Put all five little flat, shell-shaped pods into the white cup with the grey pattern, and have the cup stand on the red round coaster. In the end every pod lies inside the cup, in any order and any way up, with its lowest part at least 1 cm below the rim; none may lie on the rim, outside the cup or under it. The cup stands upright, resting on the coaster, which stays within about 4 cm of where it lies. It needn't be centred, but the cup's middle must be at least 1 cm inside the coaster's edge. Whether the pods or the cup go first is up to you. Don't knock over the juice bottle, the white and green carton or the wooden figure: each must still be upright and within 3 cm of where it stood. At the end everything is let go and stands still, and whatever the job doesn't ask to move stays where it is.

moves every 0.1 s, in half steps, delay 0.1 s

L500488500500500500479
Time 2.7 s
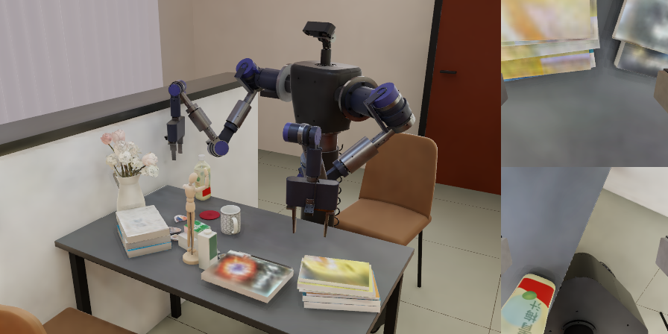C519 R412675783498600501516500599090e463666788 L545672584499600497404500526090e560662635

L499476497500498500480
L499482494500498500493
L499494494
hold
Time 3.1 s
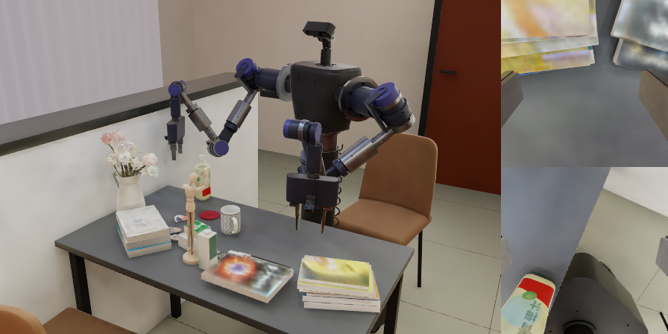C519 R412675783498600501516500599090e463666788 L545670584499600497404500526070e559661634

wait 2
L493500493494504501500e504504501
L473500479486516503500e517512497
L446502469475532505500e529520493
L417502469466546508500e542528492
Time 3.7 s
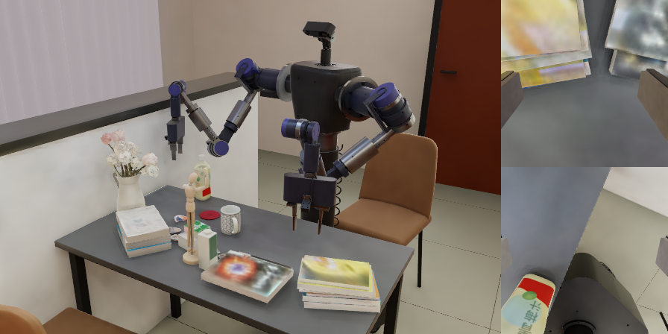C519 R412675783498600501516500599090e463666788 L540669581497599490406501535070e562663633

L391506487464556510500e552534491
L371514520468566512500e560534490
L364526563473570511500e563534492
L371542602482570509500e562532494
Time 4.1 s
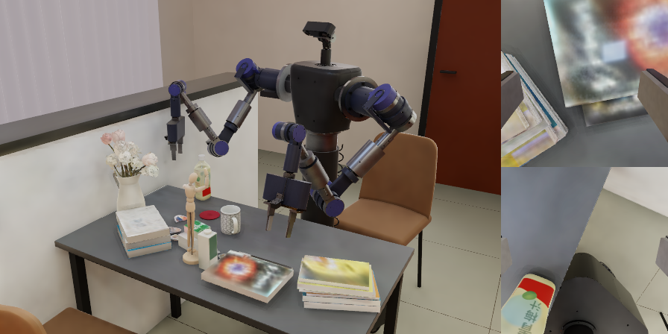C519 R412675783498600501516500599090e463666788 L516671582479593471430506571070e572669631

L392556628490568508500e558528496
L421560635499558504500e552522499
L451554616503542502500e537516498
L475534573502524501500e524510500
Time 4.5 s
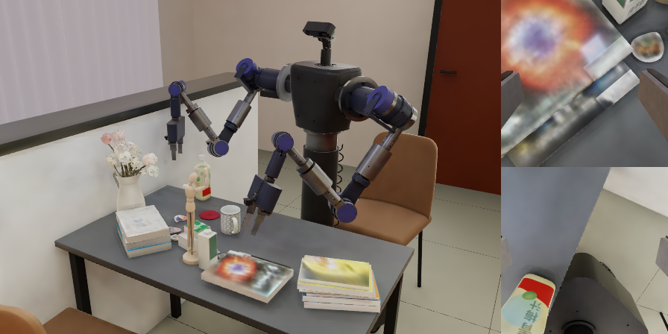C519 R412675783498600501516500599090e463666788 L495682608462590480468508594070e583674631

L493514529500510500500e510504499
L499504504
hold
hold
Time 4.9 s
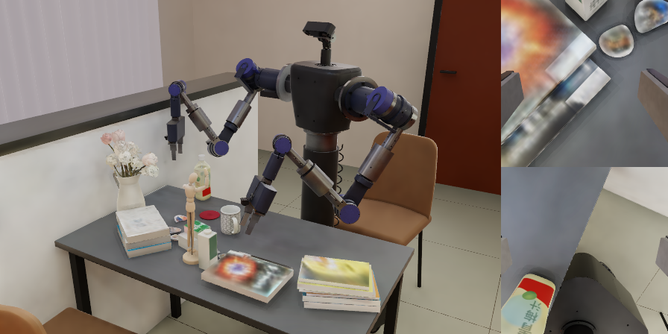C519 R412675783498600501516500599090e463666788 L493685615460590483476507597070e585675630

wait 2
L487502505500502500500e492496494
L457508529501512498500e476484482
L425516554503520495500e456470465
L409528564506524492500e443458452
L410538562505524489500e439448447
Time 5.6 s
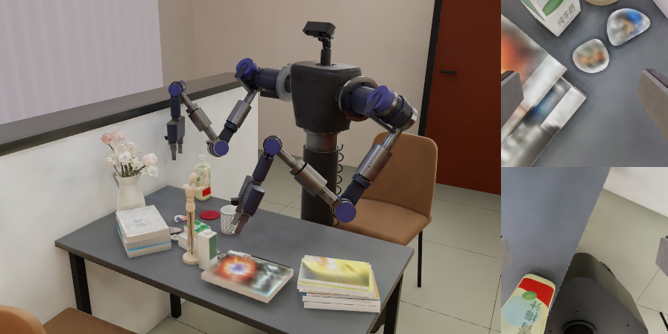C519 R412675783498600501516500599090e463666788 L482688623462592489486506599070e580671626

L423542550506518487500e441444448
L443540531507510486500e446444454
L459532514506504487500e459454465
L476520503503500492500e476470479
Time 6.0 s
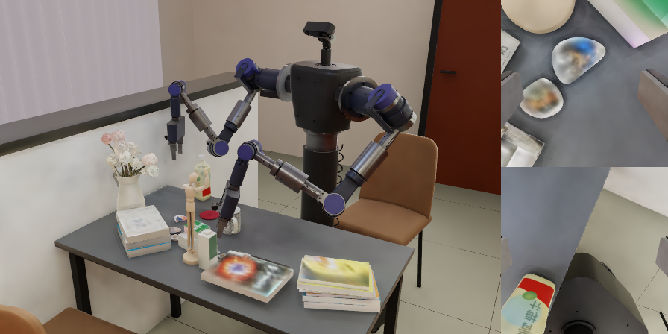C519 R412675783498600501516500599090e463666788 L468697633470595498498501600070e569661616

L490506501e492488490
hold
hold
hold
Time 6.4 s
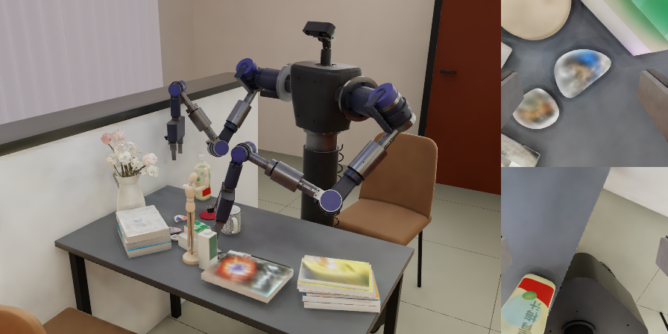C519 R412675783498600501516500599090e463666788 L466699633472596499498501600070e566658614

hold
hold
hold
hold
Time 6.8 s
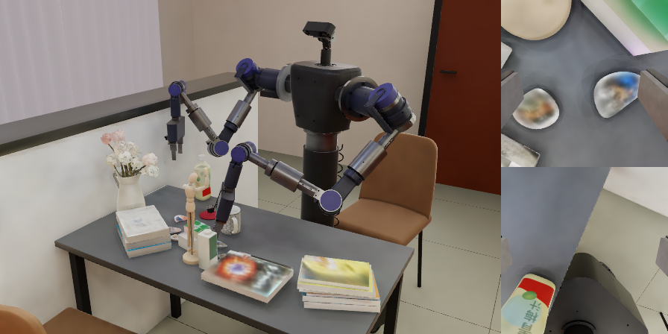C519 R412675783498600501516500599090e463666788 L466699633472596499498501600070e566657614

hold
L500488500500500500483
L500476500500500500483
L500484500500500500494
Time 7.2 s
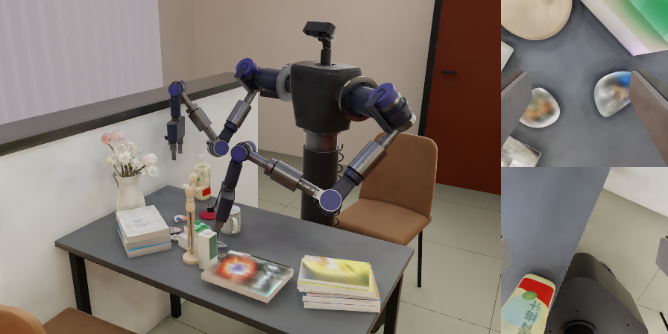C519 R412675783498600501516500599090e463666788 L466698633473596498497501600057e566657614

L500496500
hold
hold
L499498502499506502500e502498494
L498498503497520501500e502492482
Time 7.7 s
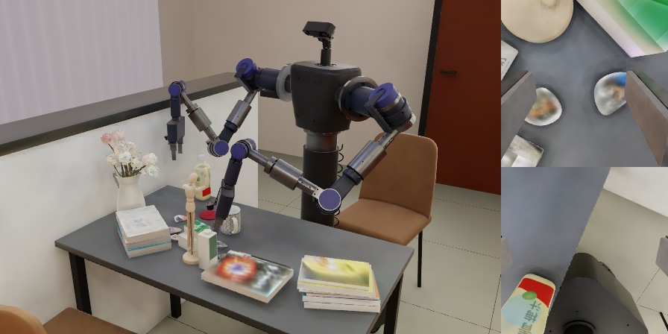C519 R412675783498600501516500599090e463666788 L466696633472596499498501600054e565656613

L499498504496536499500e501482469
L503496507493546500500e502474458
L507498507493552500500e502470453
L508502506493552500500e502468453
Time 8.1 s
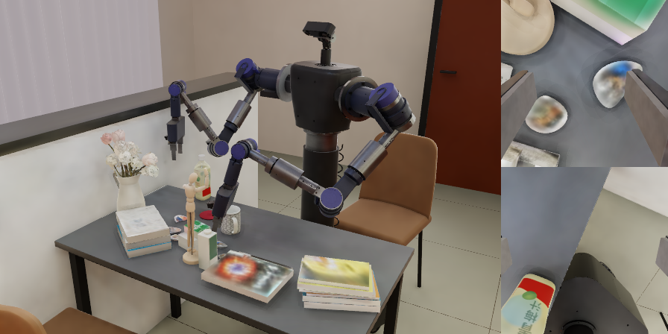C519 R412675783498600501516500599090e463666788 L467696635473596503527504596054e565652607

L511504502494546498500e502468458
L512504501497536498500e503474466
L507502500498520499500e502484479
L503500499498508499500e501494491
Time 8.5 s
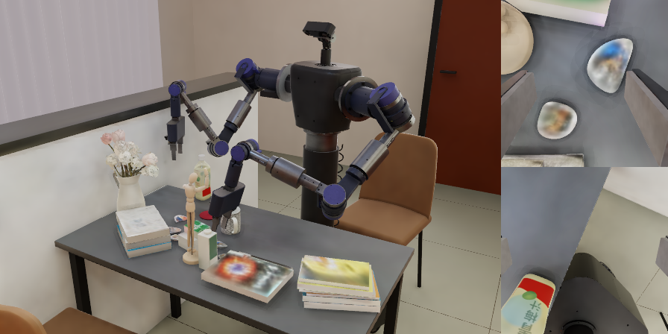C519 R412675783498600501516500599090e463666788 L469697636475597508555507583054e566647599

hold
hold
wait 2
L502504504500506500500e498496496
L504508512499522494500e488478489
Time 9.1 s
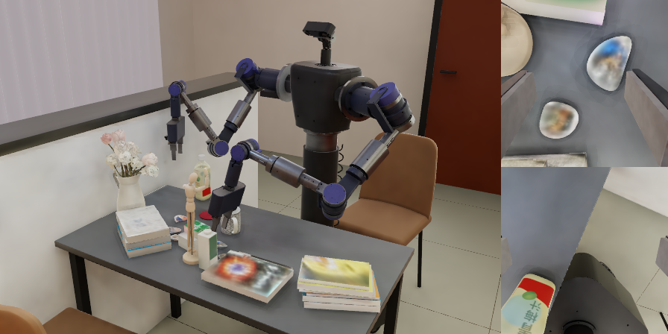C519 R412675783498600501516500599090e463666788 L469697636476597509558507581054e565645598

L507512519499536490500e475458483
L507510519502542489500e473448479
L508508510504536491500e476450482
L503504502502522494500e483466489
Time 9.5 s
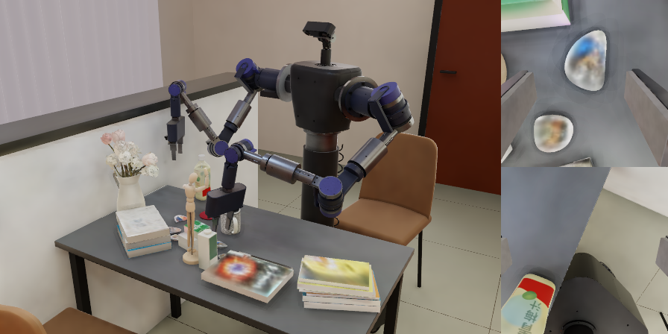C519 R412675783498600501516500599090e463666788 L472699640485598515578502563054e562639595

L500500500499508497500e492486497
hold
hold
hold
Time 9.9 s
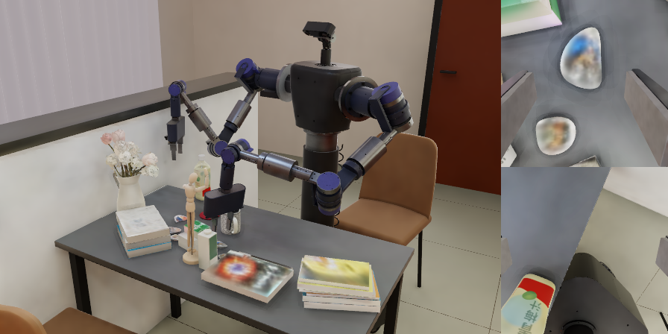C519 R412675783498600501516500599090e463666788 L472699640488598516582500558054e560636594

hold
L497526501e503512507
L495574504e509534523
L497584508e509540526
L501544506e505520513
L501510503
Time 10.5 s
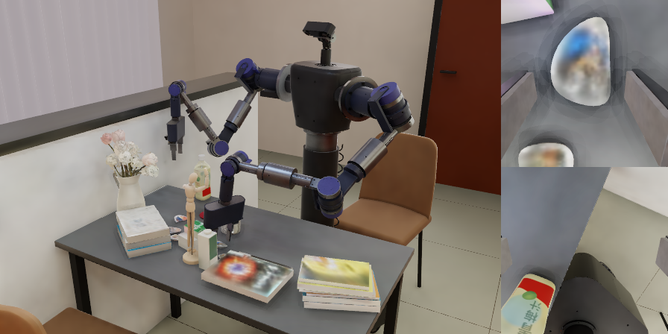C519 R412675783498600501516500599090e463666788 L471712640489598515581500558054e561640597

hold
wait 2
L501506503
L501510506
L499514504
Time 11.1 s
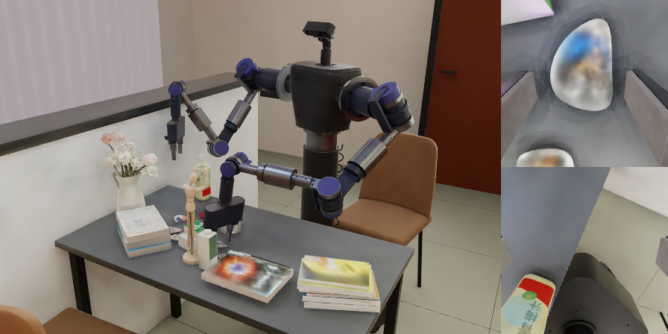C519 R412675783498600501516500599090e463666788 L471712640488598516581500558054e561641597

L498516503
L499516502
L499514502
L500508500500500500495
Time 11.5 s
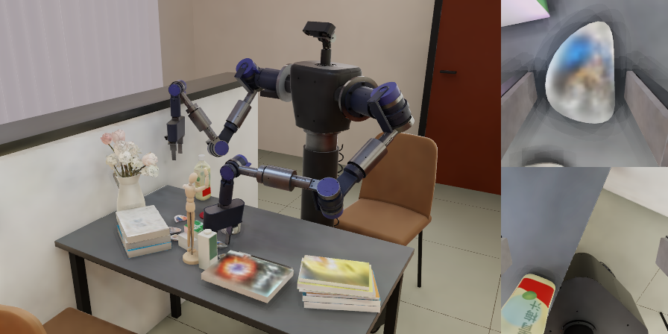C519 R412675783498600501516500599090e463666788 L471715641488598516581500558054e561641598

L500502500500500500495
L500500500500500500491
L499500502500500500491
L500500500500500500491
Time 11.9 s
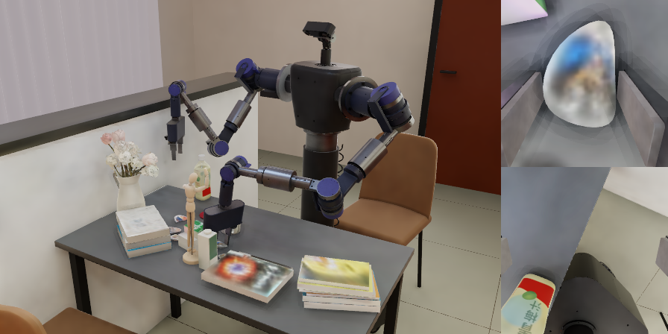C519 R412675783498600501516500599090e463666788 L471716641488598516581500558043e561642598

L500500500500500500491
L500500500500500500491
L500500500500500500495
L500500500500500500495
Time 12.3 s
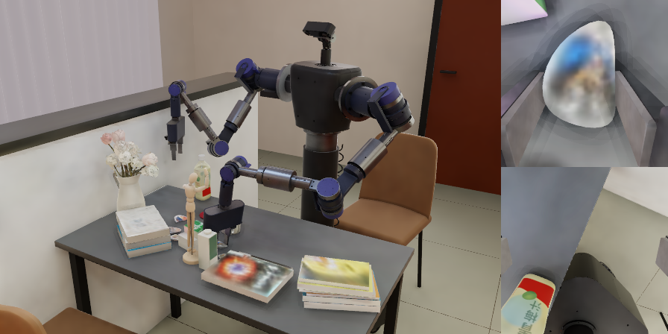C519 R412675783498600501516500599090e463666788 L471716641488598516581500558040e561642598

L501488498500500500495
L501476498500500500506
L503474499
L502472497
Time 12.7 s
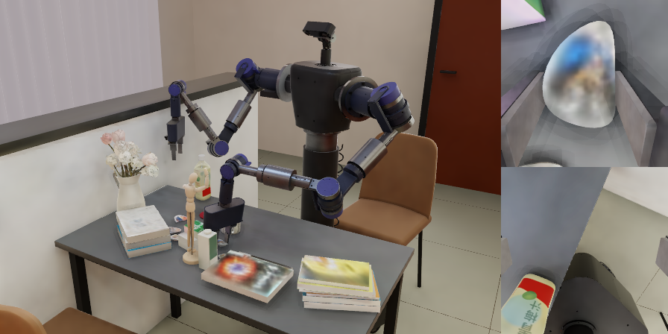C519 R412675783498600501516500599090e463666788 L471713642489598516582500558040e561641598

L501478498
L498490499
L500498500
hold
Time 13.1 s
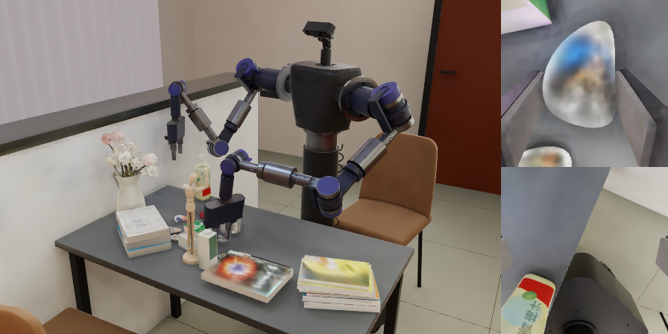C519 R412675783498600501516500599090e463666788 L471710641488598516582500558040e561640597

hold
L502488501499504502500e501494496
L507454504491516506500e497480483
L516418508481530511500e495462472
L528398509473538515500e493450467
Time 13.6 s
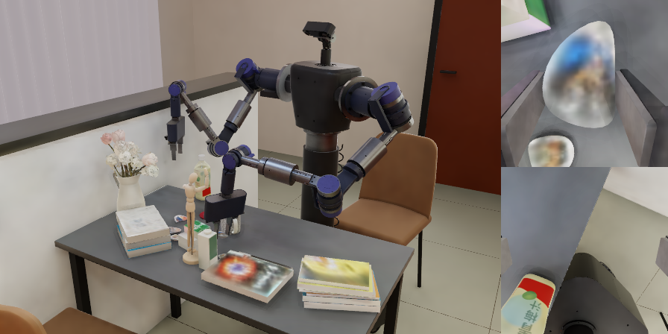C519 R412675783498600501516500599090e463666788 L472703642487598512586505551040e561637595

L537400503471536514500e497450464
L537420498475530512500e498456470
L527450499483520508500e499470480
L511482498493508503500e500488493
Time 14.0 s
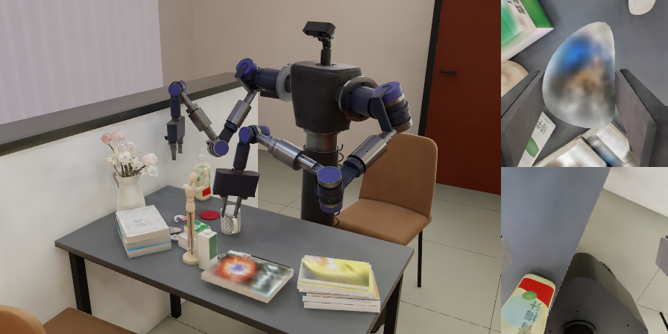C519 R412675783498600501516500599090e463666788 L479685643479598499594521526040e560628589

hold
hold
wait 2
L494504542487522501500e472498527
L482506630461572508500e419488588
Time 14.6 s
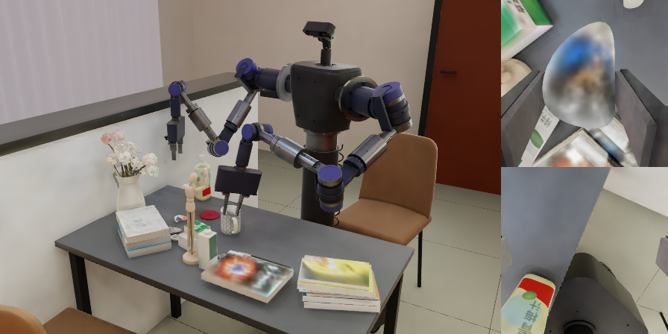C519 R412675783498600501516500599090e463666788 L480684643478597496595523521040e558626591

L478500697443606513500e390480638
L487494667451584513500e416480622
L496494577478536507500e464488558
L498496513496506502500
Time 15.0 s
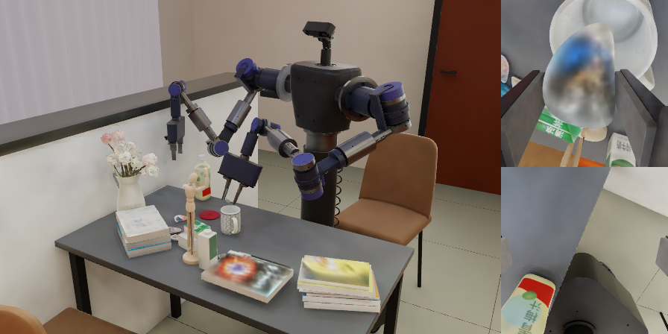C519 R412675783498600501516500599090e463666788 L477685674464592482587526458040e542624610

hold
hold
hold
L499512497e506510499
L496532492e513526499
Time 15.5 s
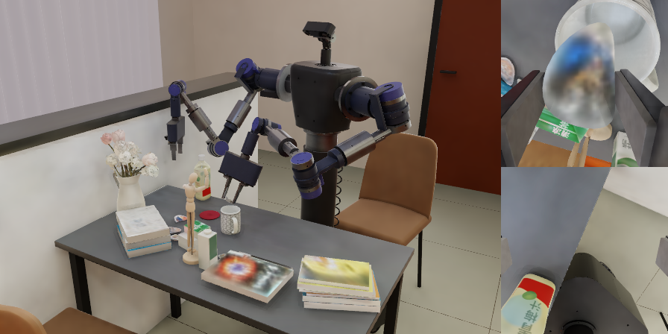C519 R412675783498600501516500599090e463666788 L477684675463591482586526457040e542624611

L496538492e514530500
L499520497e507516500
L500504500
hold
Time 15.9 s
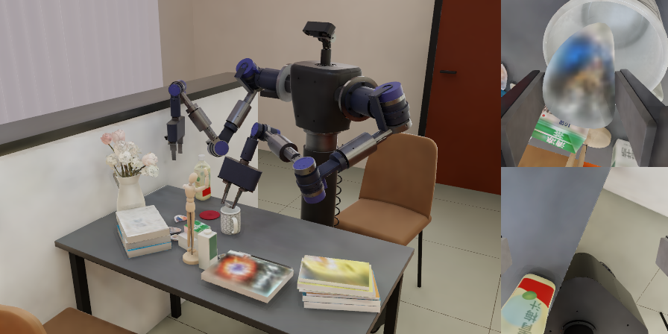C519 R412675783498600501516500599090e463666788 L476689674464591482586526457040e544628611

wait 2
L500506500
L501512498
L501512498
L501510498
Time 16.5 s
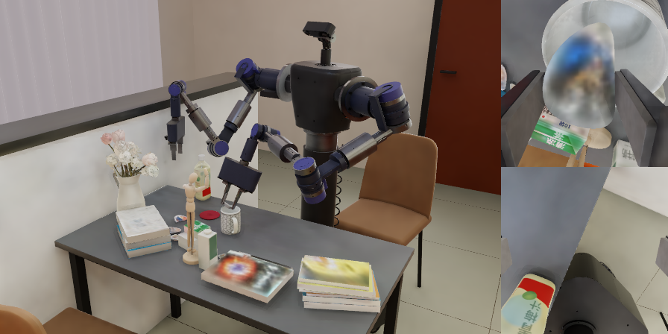C519 R412675783498600501516500599090e463666788 L476690673463591482586526457040e544628611

L500506500
L500502500500500500514
L500500500500500500508
hold
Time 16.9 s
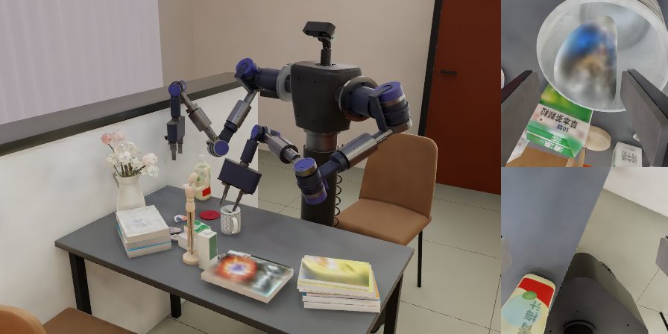C519 R412675783498600501516500599090e463666788 L476691673463591482586526457049e544629611

hold
hold
hold
hold
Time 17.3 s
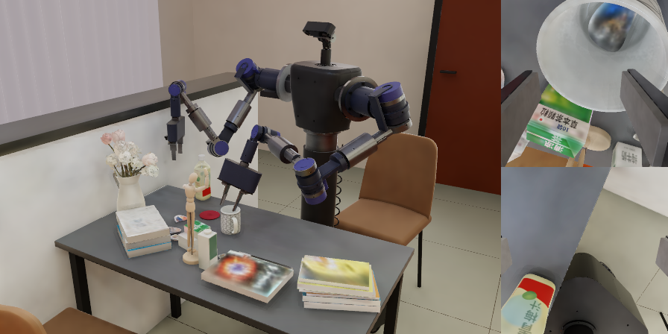C519 R412675783498600501516500599090e463666788 L476691673463591482586526457048e544628611

L500488500500500500510
L500476500500500500510
L498472499
L498484499
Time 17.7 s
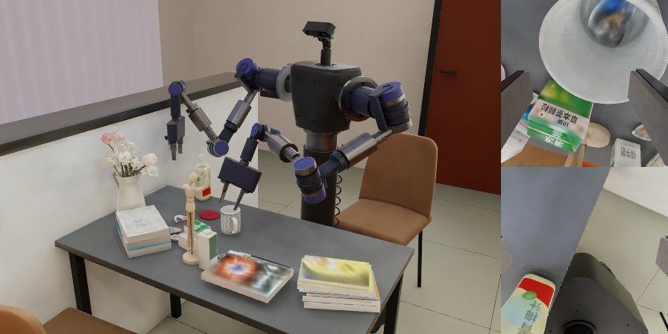C519 R412675783498600501516500599090e463666788 L476689673464591481587526457058e544628611

L500494500
hold
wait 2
L507500461499488494500e504492486
L529494382495458482500e511476459
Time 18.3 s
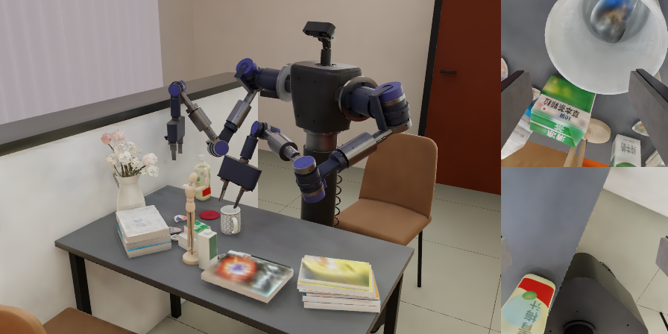C519 R412675783498600501516500599090e463666788 L477688672465592481587525458058e544626609

L552482330493438474500e517464439
L547478365495452479500e516470448
L522486442497480491500e507486478
L504496491
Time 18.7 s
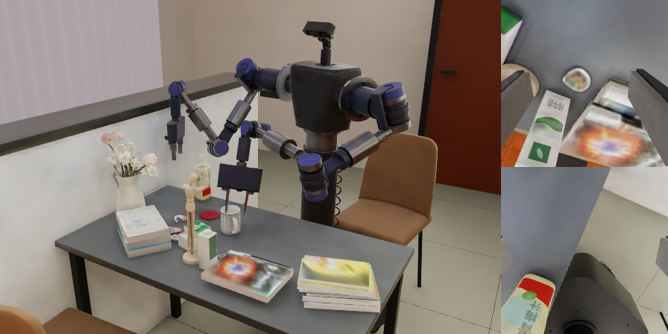C519 R412675783498600501516500599090e463666788 L485684645486594469599511489058e546621601

hold
hold
hold
L493512488501498498500e502502497
L479544459503496492500e507504493
